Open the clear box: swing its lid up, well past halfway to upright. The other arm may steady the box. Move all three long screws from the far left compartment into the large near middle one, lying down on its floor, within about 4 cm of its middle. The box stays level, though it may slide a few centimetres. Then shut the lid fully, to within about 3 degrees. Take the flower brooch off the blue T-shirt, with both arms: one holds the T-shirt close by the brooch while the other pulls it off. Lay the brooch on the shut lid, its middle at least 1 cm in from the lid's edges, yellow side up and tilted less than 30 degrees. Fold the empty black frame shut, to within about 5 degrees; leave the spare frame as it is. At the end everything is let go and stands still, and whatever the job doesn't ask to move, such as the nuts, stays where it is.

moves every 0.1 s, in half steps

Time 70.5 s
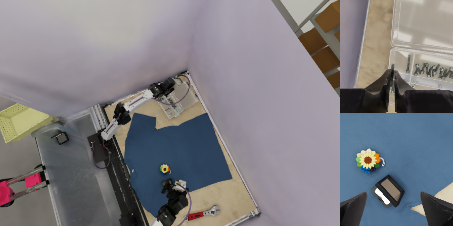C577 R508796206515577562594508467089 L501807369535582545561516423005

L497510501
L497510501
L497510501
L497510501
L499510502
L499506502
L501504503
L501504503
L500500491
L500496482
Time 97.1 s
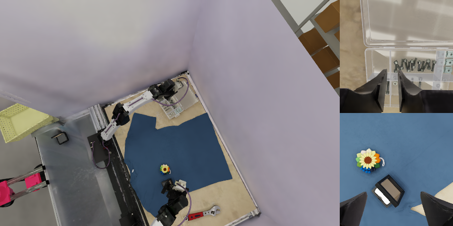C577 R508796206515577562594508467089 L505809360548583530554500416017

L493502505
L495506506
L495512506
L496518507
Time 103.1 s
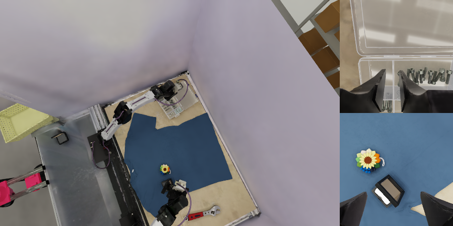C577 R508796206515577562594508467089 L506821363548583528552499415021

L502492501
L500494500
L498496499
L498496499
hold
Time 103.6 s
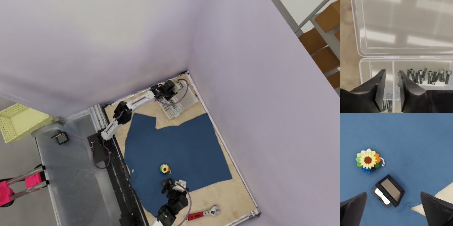C577 R508796206515577562594508467089 L506821363548583528552499415021

L498496499500500500478
L498496499500500500478
L498496499500500500487
L498496499
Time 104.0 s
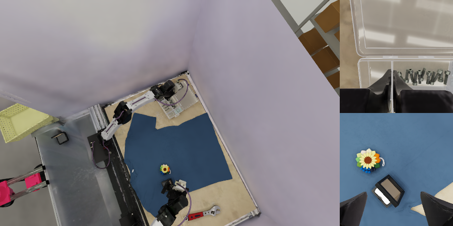C577 R508796206515577562594508467089 L506821363548583528552499415002

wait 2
L496498496
L494498490
L493498483
L493498479
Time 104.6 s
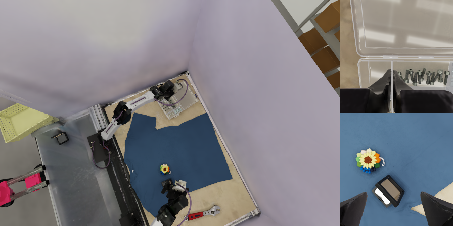C577 R508796206515577562594508467089 L505821362548583528553499415002

L494498477500498500499
L495498473
L499498470
L500498469
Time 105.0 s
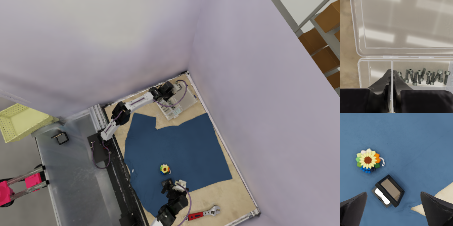C577 R508796206515577562594508467089 L503821361547583529554499416002

L503498472
L504498478
L506500483
L507500486
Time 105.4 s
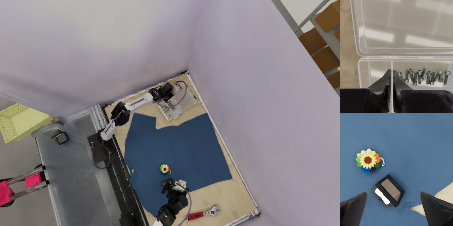C577 R508796206515577562594508467089 L503821359547583530554500416002

L507500486
L507500486
L507500486
L506498487
L504500491
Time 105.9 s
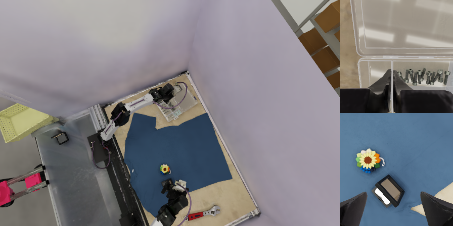C577 R508796206515577562594508467089 L504821357547583529554499416002

hold
hold
L500498504
L500498504
L500498504
L500498504
L500498504
L500498504
hold
L500498504
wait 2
L501498503500500500515
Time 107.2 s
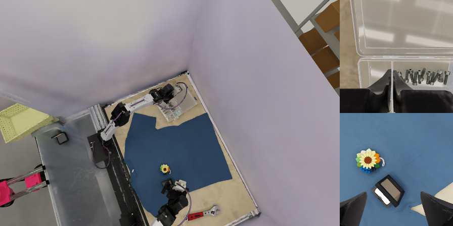C577 R508796206515577562594508467089 L504821357547583529553499415002

L501498503500500500515
L502498501500500500513
hold
hold
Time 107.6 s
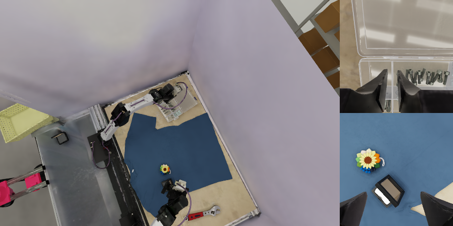C577 R508796206515577562594508467089 L504820357548583529553499415015

hold
L498504499
L495492497
L494480495
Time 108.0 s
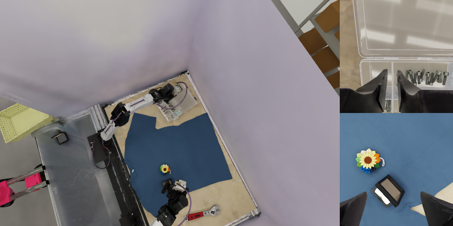C577 R508796206515577562594508467089 L505819358548583530553499415015

L492458494
L490438493500500500500
L495418497504500493500
L497408501507502486500
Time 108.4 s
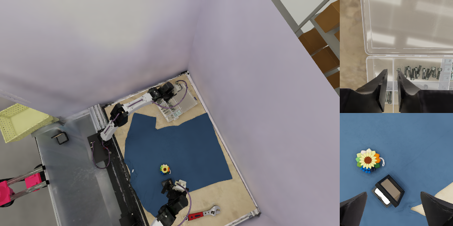C577 R508796206515577562594508467089 L505811358550581531553500415016

L514422512513502478500
L531442520516502472500
L552476535521502466511
L566506542523502462511
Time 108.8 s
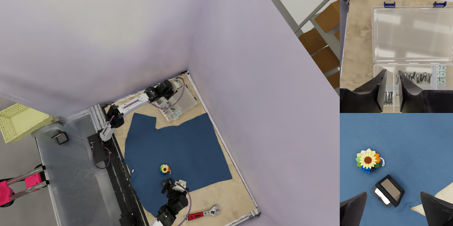C577 R508796206515577562594508467089 L510799361561570537552500415022

L576520549525500459514
L584516555527500453507
L591524560526500457510
L587548559520500463506
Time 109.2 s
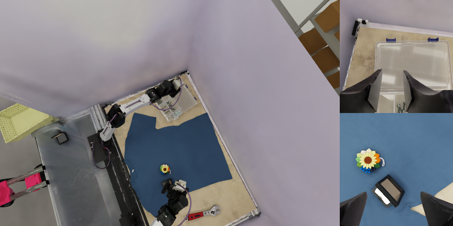C577 R508796206515577562594508467089 L521795368574549546552501415035

L572568549512500477500
L560568541507500486500
L549548536505500489500
L542532532504500491500
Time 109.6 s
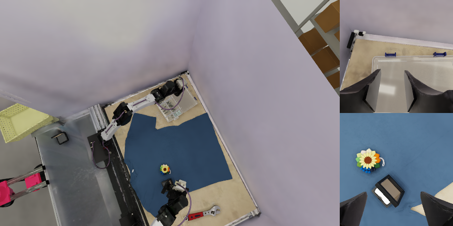C577 R508796206515577562594508467089 L529801373578541548552501415037

L534538526501500494500
L525552521
L515562514
L512566512
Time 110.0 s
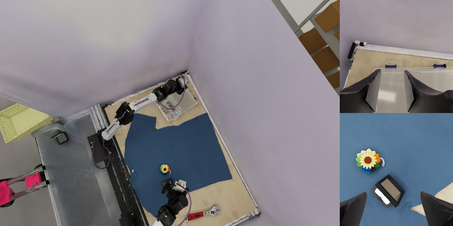C577 R508796206515577562594508467089 L533800376579538548552501414037

L510566512494500504500
L512564512
L511568514494500504500
L507572512493498505500
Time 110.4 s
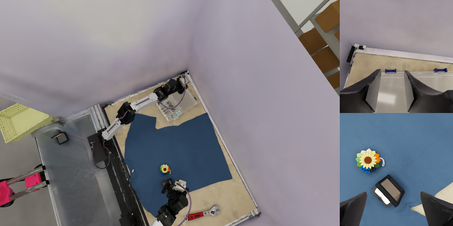C577 R508796206515577562594508467089 L535800377580536548551501414037

L502572510492498507500
L499568506492498507500
L497564505492498507500
L497562505492498507500
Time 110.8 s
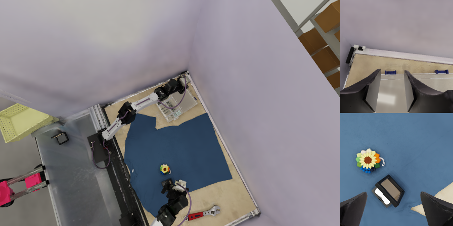C577 R508796206515577562594508467089 L536801378580535548551501414037

L496564504492498507500
L494564504492498507500
L494548504493498505500
L495524502
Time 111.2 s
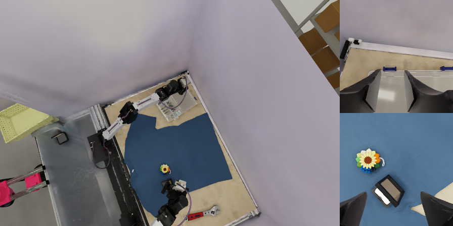C577 R508796206515577562594508467089 L536809378579540548552500414037

L495504502
L497496501
L499496497
L499496497
L499496497
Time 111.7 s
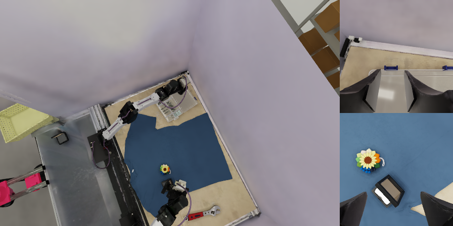C577 R508796206515577562594508467089 L535809378578540548552499415037

L499496497
L501494498
L501490498
L503486499
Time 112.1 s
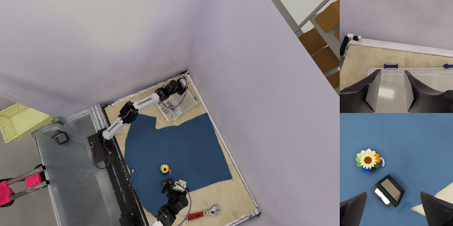C577 R508796206515577562594508467089 L535811378578541548552499415037

L503486499
L503486499
L503486499
L502486501
L502488501
L503488499
L503488499
L502488501
L504496504
L507504508502500501500
L510512512
L513518515
L510536516
L505564513496500509500
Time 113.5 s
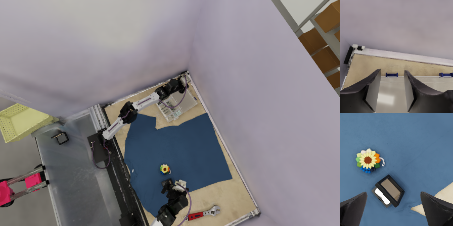C577 R508796206515577562594508467089 L537804380580535549552500415037

L504586511492500512500
L502590510491500513500
L501586507492500512500
L498574508494500513500
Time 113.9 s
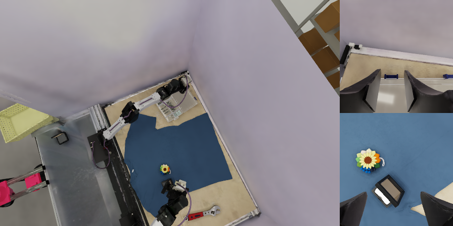C577 R508796206515577562594508467089 L538809381579537548552499415037

L496564507495500511500
L496556507496500509500
L494558504496500509500
L494558504496500509500
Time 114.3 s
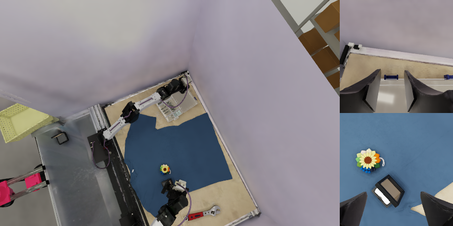C577 R508796206515577562594508467089 L539809381579537548552499415037

L494558504496500509500
L494556504496500509500
L496544504496500507500
L496520503
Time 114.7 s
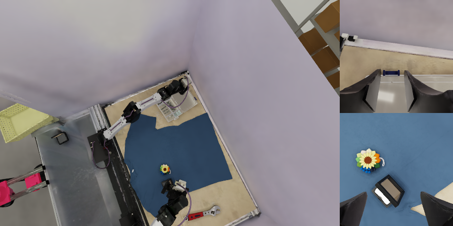C577 R508796206515577562594508467089 L538817381578541547552499415037

L499494502
L497494501
L498496499
L498496499
L498498499
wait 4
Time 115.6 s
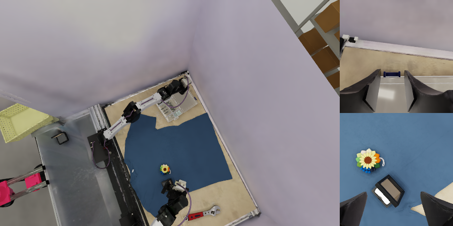C577 R508796206515577562594508467089 L538817381578541547552500415037

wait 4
L498498499499500502495
L498498499499500502495
L498498499500500500493
L500498500500500500493
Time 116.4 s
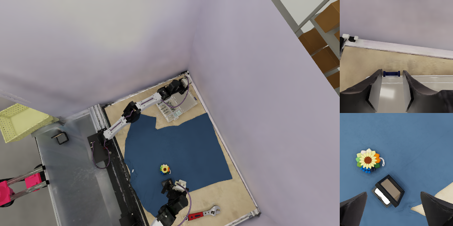C577 R508796206515577562594508467089 L538817381578542547552500415031

L500498500500498500493
L499498502500498500493
L500498500501500498493
L501498498501500498493
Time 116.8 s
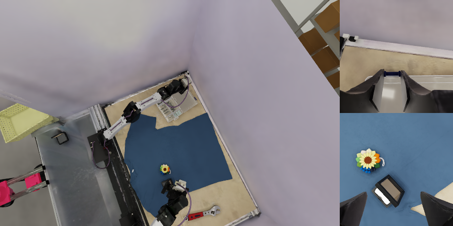C577 R508796206515577562594508467089 L538817381578542547552500415026

L501498498501500498495
L500498500501500498495
L500498500501500498506
hold
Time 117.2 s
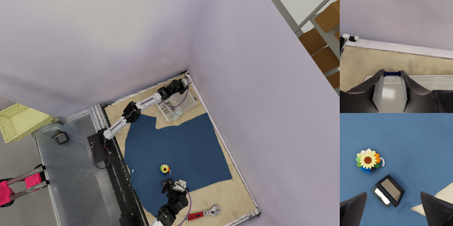C577 R508796206515577562594508467089 L538817381578542547552500415026

hold
hold
hold
L499488502
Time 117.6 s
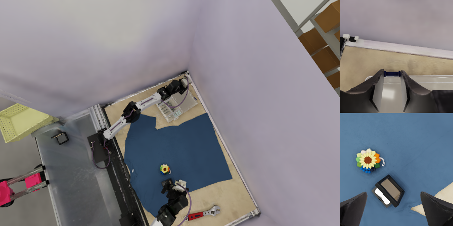C577 R508796206515577562594508467089 L538817381578541547552500415026

L496478503
L495462502
L491444500
L487426498
L487406496
L487390496
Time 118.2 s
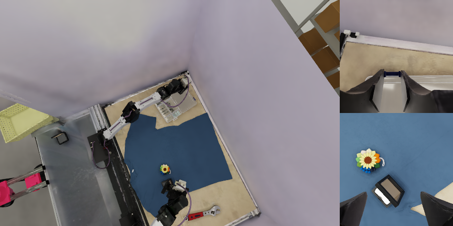C577 R508796206515577562594508467089 L536815380576545546552499415026

L487378496505500494500
L484378492505500494500
L480386490503500495500
L477396488503500495500
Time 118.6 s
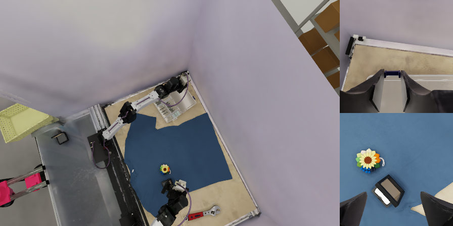C577 R508796206515577562594508467089 L533803378576546546552500415026

L475402488
L471408486502500496500
L468410484
L467416481502500496500
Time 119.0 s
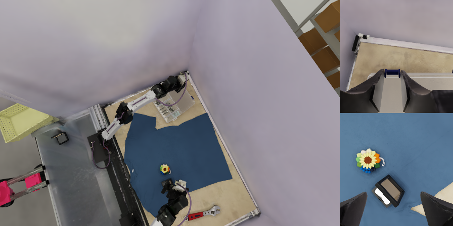C577 R508796206515577562594508467089 L529795376575547546552499415026

L463420480501500498500
L463426480
L463434480501500498500
L463440480501500498500
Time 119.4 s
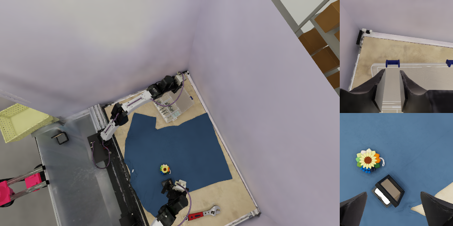C577 R508796206515577562594508467089 L523788372574549546553499415022

L465448480500500500506
L500500500
L500500500
L505508503500500500506
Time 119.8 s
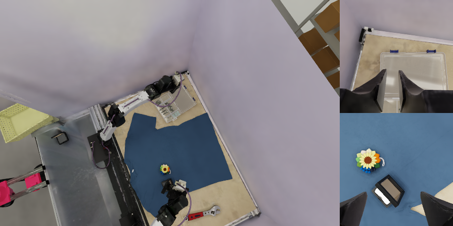C577 R508796206515577562594508467089 L520785370574550545553499415018

L505508503
L506502505
L506502505501500498506
L506502505
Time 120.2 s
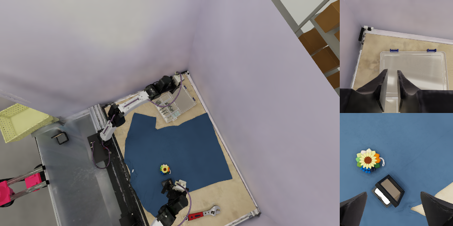C577 R508796206515577562594508467089 L520785370574550545553499415014

L506502505
L506502505501500498514
L506500505
L506500505501500498496
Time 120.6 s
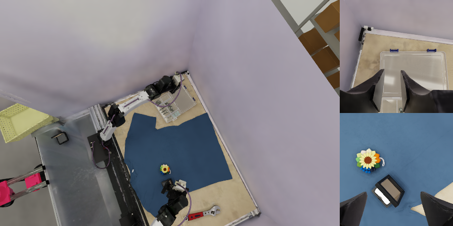C577 R508796206515577562594508467089 L520785370574550545553499415024

L506502505501500498493
L506500505501500498493
L506500505
L505496503501500498495
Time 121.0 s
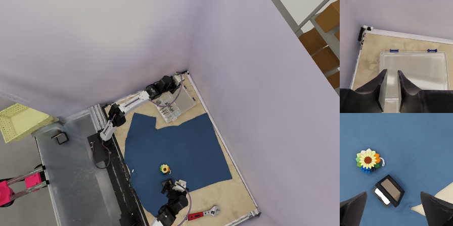C577 R508796206515577562594508467089 L520786370574550545553499415015

L504494502
L502494501
L500496500
hold
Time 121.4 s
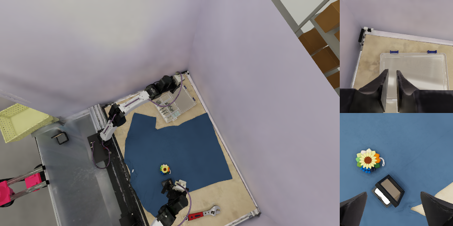C577 R508796206515577562594508467089 L520786371574550545553499415012

hold
L504500493504500502509
L506500487507498504509
L511502474516498508516
L514508462522496513510
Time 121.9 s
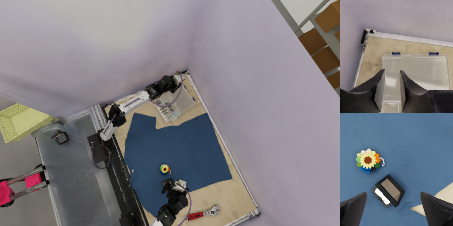C577 R508796206515577562594508467089 L521785371573548548554502416026

L523514440532494520520
L528510425539494524514
L527498422546492525523
L521488430550490525514
